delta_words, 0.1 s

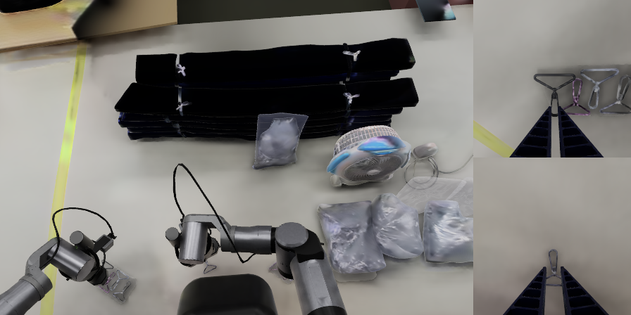R -126 1269 253, -4 100 7, 88 0 48, 21. L -466 1265 196, -3 100 3, 86 4 -51, 11. Camera 1299, -1 90 44, 100 1 0

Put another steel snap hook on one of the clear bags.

R right 2 down 15 tipaway 0 open 1 L right 1 down 15 near 2 tipaway 0 close 11
